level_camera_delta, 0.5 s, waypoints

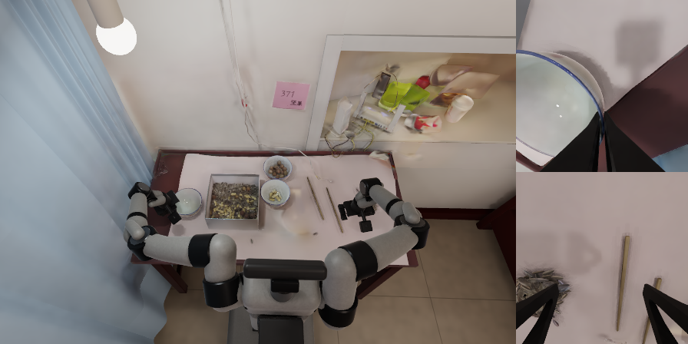R 395 1216 574, 1 100 0, -98 1 -18, 89. L -383 1232 617, 16 98 13, -79 20 -58, 5. Camera 1300, -1 83 55, 100 1 0

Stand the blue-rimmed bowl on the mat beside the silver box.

R500500500 L497504503501498500523
